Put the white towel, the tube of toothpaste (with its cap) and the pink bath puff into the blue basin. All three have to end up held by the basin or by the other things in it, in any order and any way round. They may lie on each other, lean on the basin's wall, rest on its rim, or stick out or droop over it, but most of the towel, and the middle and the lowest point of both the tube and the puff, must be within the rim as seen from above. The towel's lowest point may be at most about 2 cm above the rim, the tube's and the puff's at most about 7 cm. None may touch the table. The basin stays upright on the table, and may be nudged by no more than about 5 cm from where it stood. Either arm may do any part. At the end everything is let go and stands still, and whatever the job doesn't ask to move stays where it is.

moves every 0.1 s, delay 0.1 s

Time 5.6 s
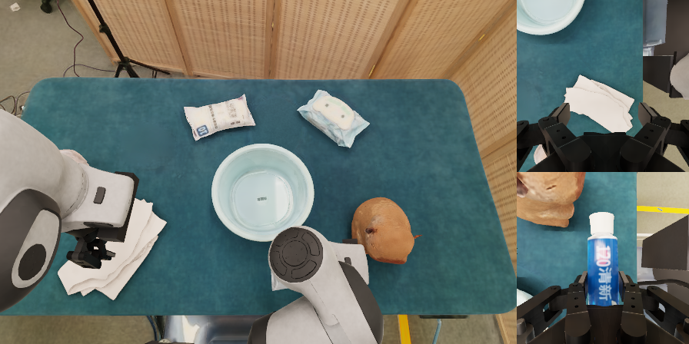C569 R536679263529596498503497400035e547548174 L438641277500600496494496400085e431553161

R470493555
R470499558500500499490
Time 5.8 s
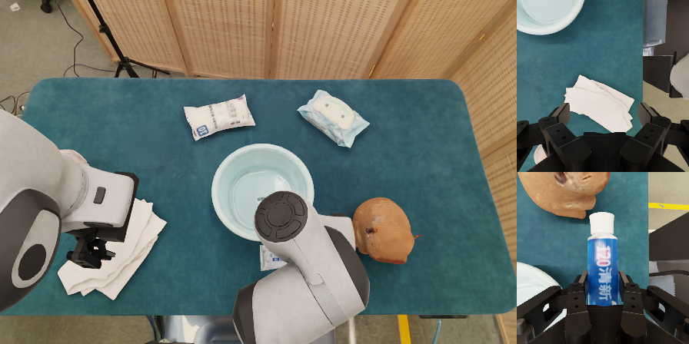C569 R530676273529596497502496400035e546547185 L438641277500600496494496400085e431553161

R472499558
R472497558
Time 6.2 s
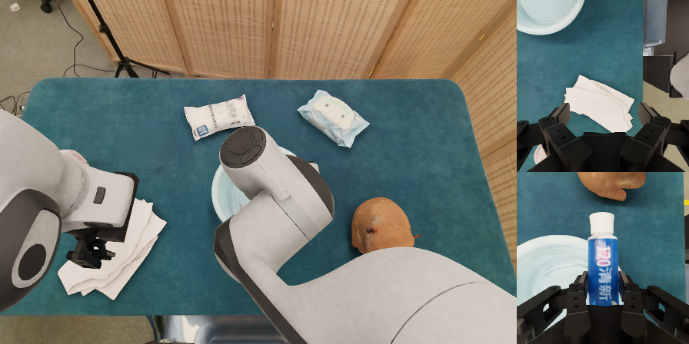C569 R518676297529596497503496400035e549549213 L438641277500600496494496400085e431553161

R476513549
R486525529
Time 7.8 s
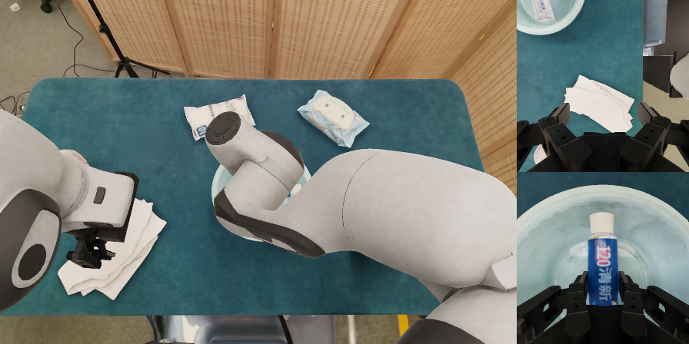C569 R509698314529596498502497400035e550564242 L438641277500600496494496400085e431553161

R500512500
R500510501
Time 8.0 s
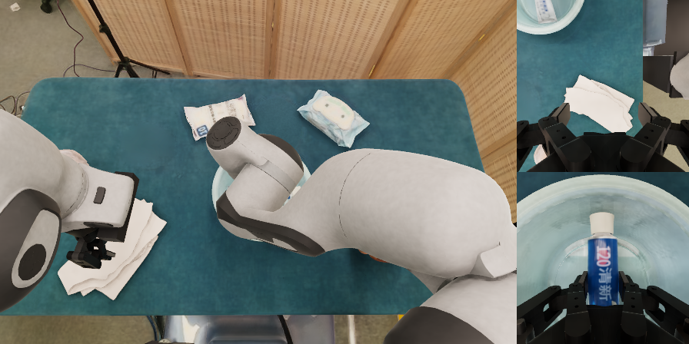C569 R509701313529596498503497400035e550565244 L438641277500600496494496400085e431553161

R500506501
R500503500
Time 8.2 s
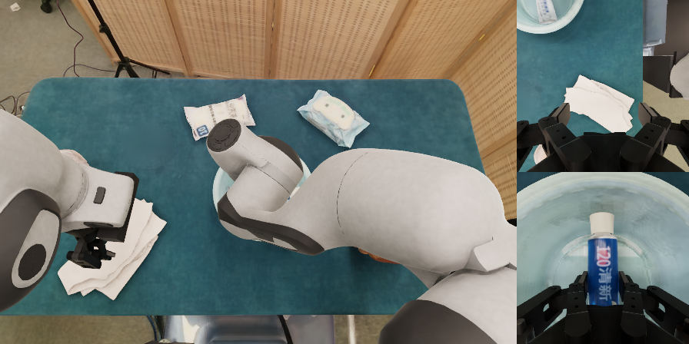C569 R509702313529596498503497400035e550566245 L438641277500600496494496400085e431553161

hold
hold
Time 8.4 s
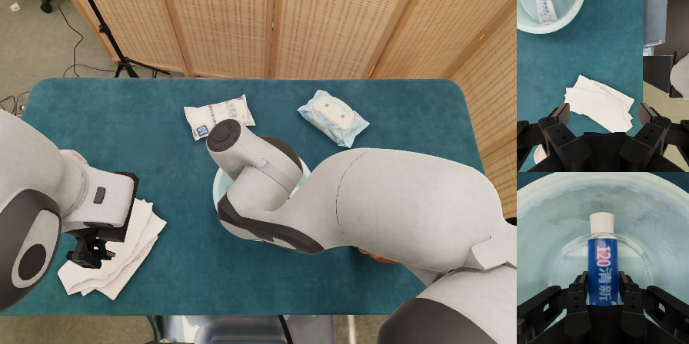C569 R509703313529596498503497400035e549566245 L438641277500600496494496400085e431553161

R500500500500500500524
R500499500500500500524
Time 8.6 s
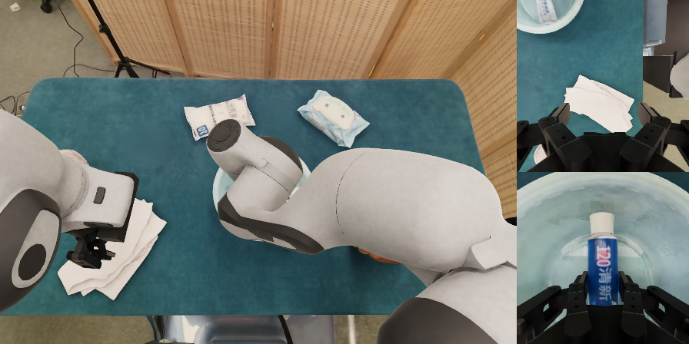C569 R509703313529596498503497400035e549566245 L438641277500600496494496400085e431553161

R500499500500500500524
R500498500500500500517
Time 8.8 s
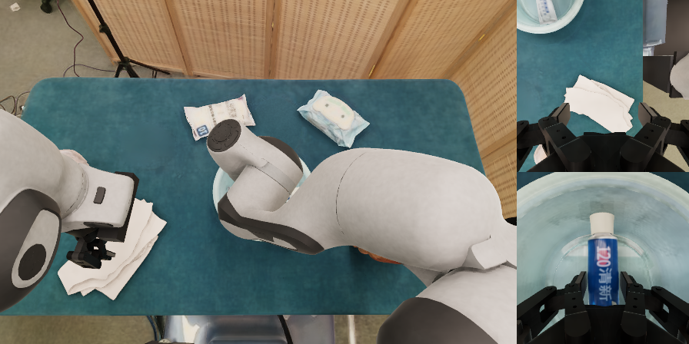C569 R509703314529596498502497400046e549566245 L438641277500600496494496400085e431553161

R500498500500500500509
R500498500
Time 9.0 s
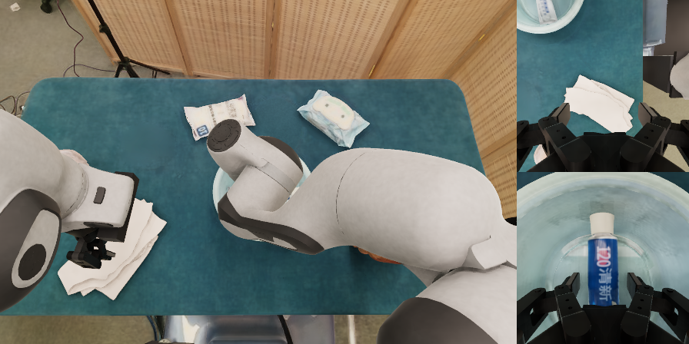C569 R509703314529596498502497400059e549566245 L438641277500600496494496400085e431553161

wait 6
R500490499 L498507499500496500500
R500480499 L497514498500491500500
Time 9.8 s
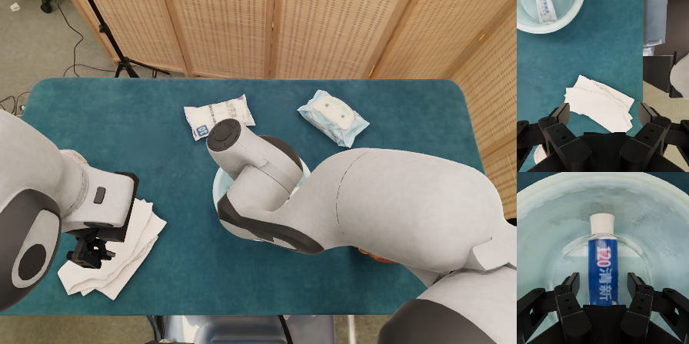C569 R509702314529596498502497400059e549565244 L438641277500600496495496400085e431553161

R500459500 L494528497501484500490
R500447499 L492537496501479501490
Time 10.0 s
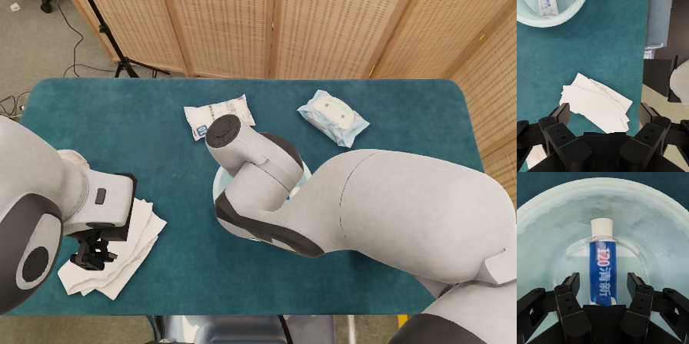C569 R509696314529596498502498400059e550563241 L437644276500600496504496400083e431553162

R505438497 L490546494501474501485
R509437494 L489549494501471501492
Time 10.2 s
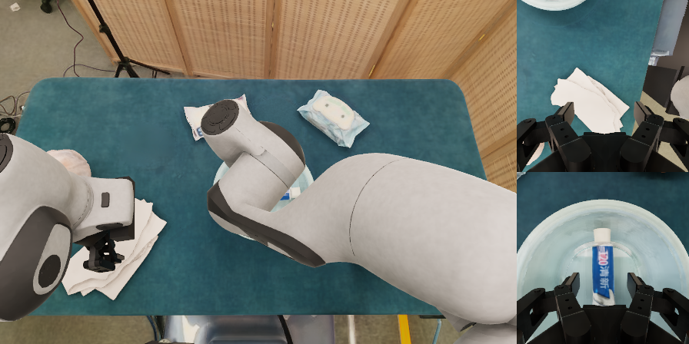C569 R509684314529596499503498400059e550558234 L435653275500600497522497402073e433552163

R524445487499500503500 L489550494501471501486
R536452481500500506500 L489550494501471501491
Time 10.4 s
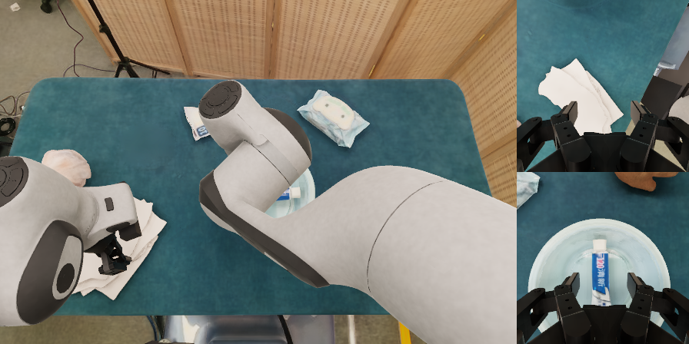C569 R512671312528596498503497400059e550553224 L432663273500600497543497410065e436551166

R551468475501500509500 L490546495501473501487
R554477473501500510500 L490543496501475501492
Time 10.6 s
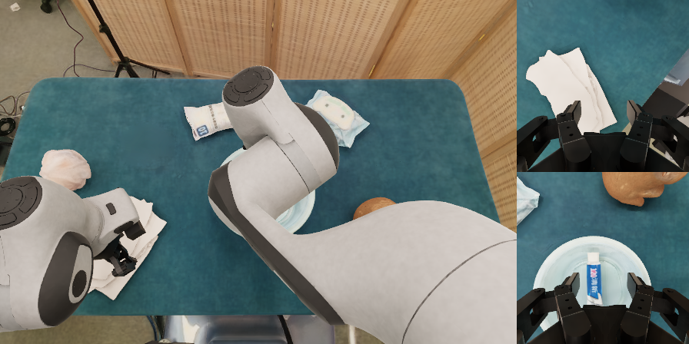C569 R521662308524597498502497400059e550549211 L430673272501600497561498421056e437549172

R556484471501500510500 L492535497500480501491
R556482473501500509500 L493529498500484501495
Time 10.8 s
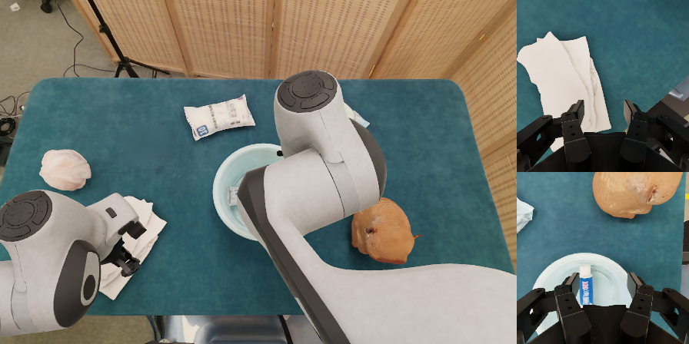C569 R533657302517599498502498400059e548546198 L428682270500600498574498433049e438547179

R553482473501500509500 L496518499501488500495
R550483474501499508500 L497512499501492500500
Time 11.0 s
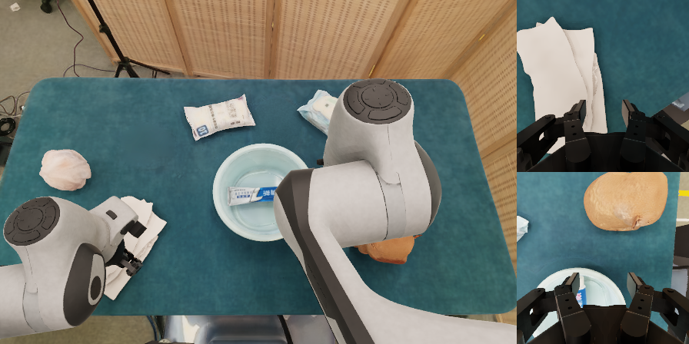C569 R545653297511599499502499400059e547546187 L426687270500600498581498442045e438546185

R542486480501499507500 L500506499500497500500
R535488483501500506500 L500502501
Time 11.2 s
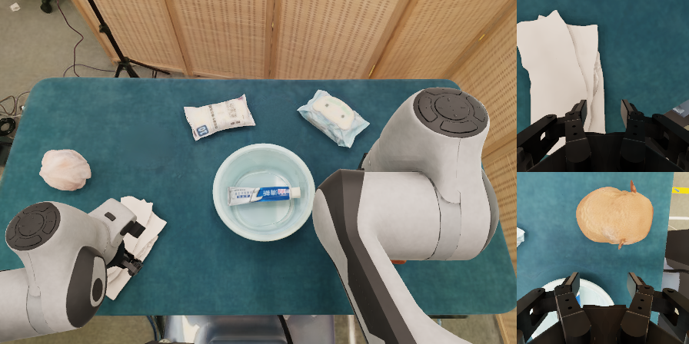C569 R555650292505600500503499400059e547547180 L426689269500600498584499445043e438546188

R522492489500500504500
R516495492
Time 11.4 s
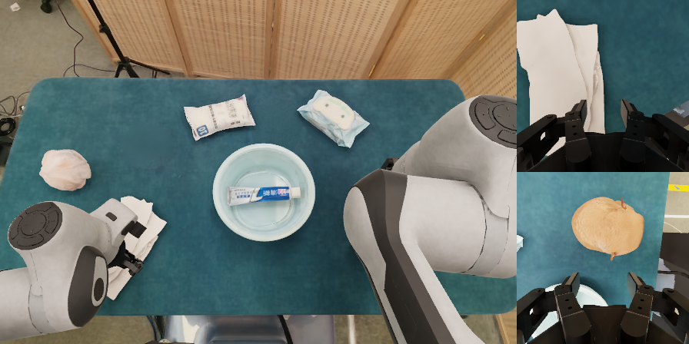C569 R561647289501600500502500400059e548547176 L426689270500600498584499445043e438546188

R505498497
R502500499
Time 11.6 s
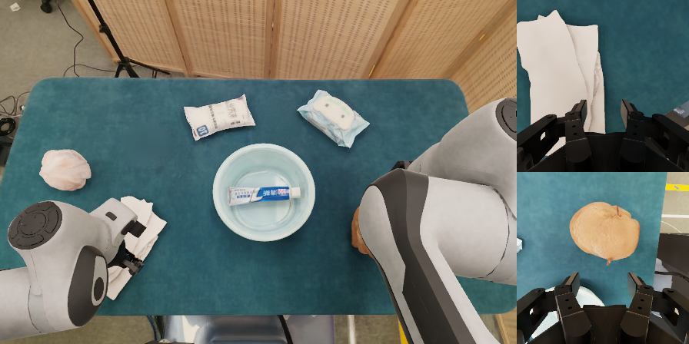C569 R564647288500600500503500400059e548548174 L426689270500600498584499445043e438546188

hold
hold
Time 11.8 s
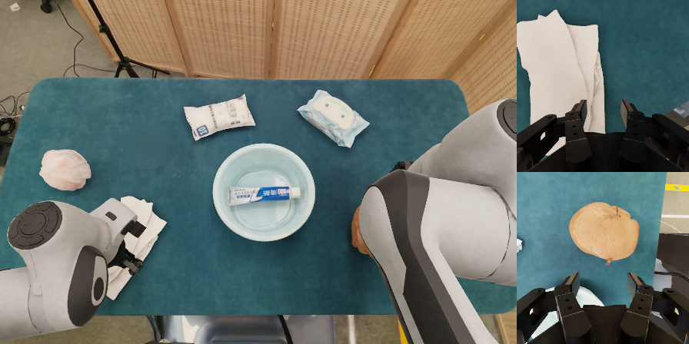C569 R564647287500600500503500400059e548548174 L426689270500600498584499445043e438546189

L500509500
L499517500
L498529501502500500500
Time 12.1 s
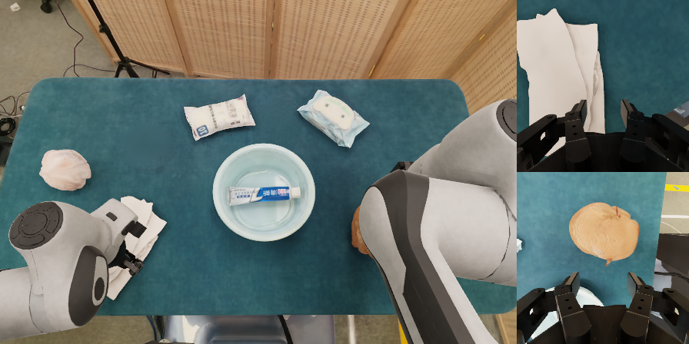C569 R564647287501600500503500400059e548548174 L426691270500600498584498445043e437546191

L498533502
L499529501
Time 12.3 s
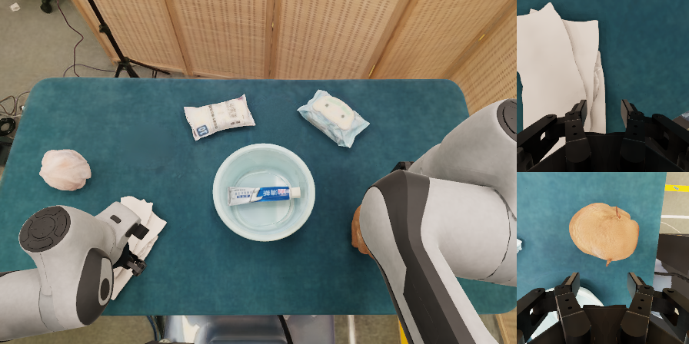C569 R564647287501600500503500400059e548548174 L426697270500600499584499445043e435546200

L500521502
L500513503
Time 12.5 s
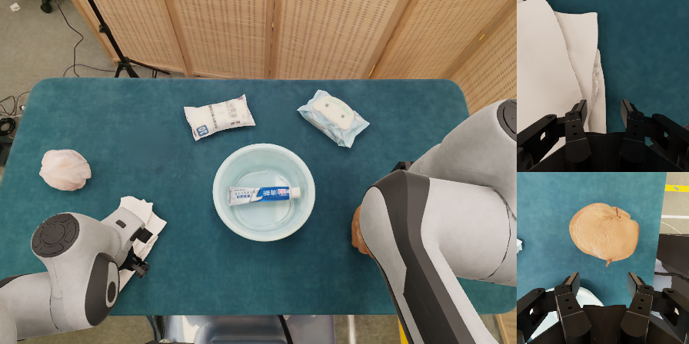C569 R564647287501600500503500400059e548548174 L425703270501600499584499445043e433546209

L500512501
L500507500501500500460
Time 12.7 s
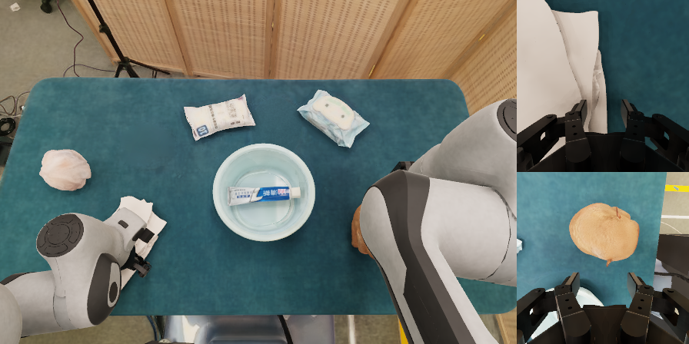C569 R564647287501600500503500400059e548548174 L425706270500600499584499445043e432547214

L500502500501500500460
L501500499500501500460
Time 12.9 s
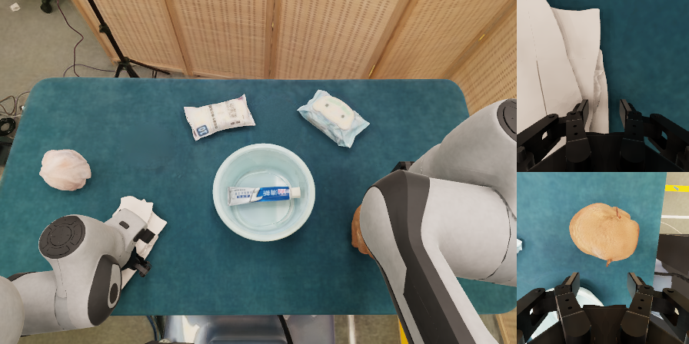C569 R564647287501600500503500400059e548548174 L425707270500600500584500445036e431548216

L501500498500500500469
L501500498500500500478
